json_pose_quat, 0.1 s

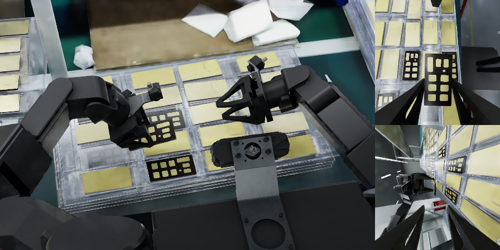R 493 -61 133, 2 95 -32, 4 -32 -95, 45. L 481 107 100, 2 -57 -82, -100 -6 1, 53. Camera -355 150 1170, 62 -10 -78, -16 -99 0
{"right": {"position": [0.493, -0.061, 0.133], "rotation": [0.583, -0.812, -0.008, -0.020], "gripper": 0.045}, "left": {"position": [0.481, 0.107, 0.100], "rotation": [0.210, 0.695, -0.654, 0.214], "gripper": 0.053}}

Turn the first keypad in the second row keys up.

{"right": {"position": [0.508, -0.063, 0.128], "rotation": [0.543, -0.838, -0.015, -0.044], "gripper": 0.060}, "left": {"position": [0.493, 0.145, 0.094], "rotation": [0.182, 0.710, -0.652, 0.195], "gripper": 0.046}}
